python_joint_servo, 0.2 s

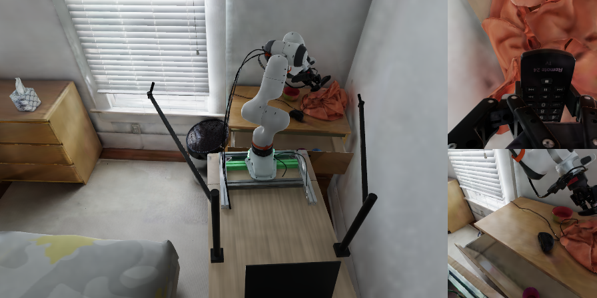R joints -29 27 -1 -106 -54 134 47, 530 -442 160, -12 -62 -77, 59 58 -56, 50. Camera -1206 252 1310, 71 -2 -71, -3 -100 0
arm.servo_j([-0.509, 0.464, -0.026, -1.858, -0.939, 2.337, 0.813])
arm.gripper.move(0.050)

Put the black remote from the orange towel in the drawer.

arm.servo_j([-0.515, 0.449, -0.021, -1.864, -0.930, 2.332, 0.797])
arm.gripper.move(0.010)
